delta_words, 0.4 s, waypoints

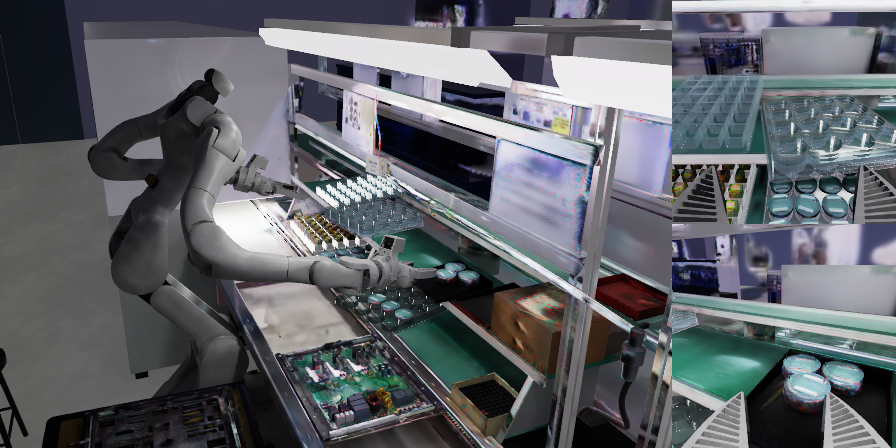R 241 689 1519, 62 29 73, 76 -1 -64, 67. L -141 633 2069, 87 34 36, 38 0 -92, 119. Camera 937, 0 34 94, 100 0 0

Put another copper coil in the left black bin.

R left 87 down 68 away 19 ccw 8 tipleft 1 open 1
